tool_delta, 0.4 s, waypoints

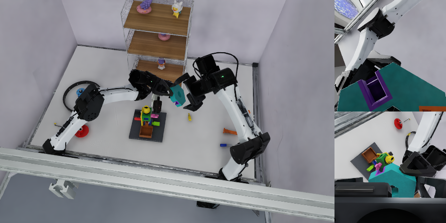R 56 859 620, -64 74 20, -50 -60 63, 97. L 44 888 645, 71 -19 -68, 55 75 37, 87. Camera 1202, 1 84 54, 100 -1 0

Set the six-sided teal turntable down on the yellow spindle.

R479487459495486473501 L489491500501495499459
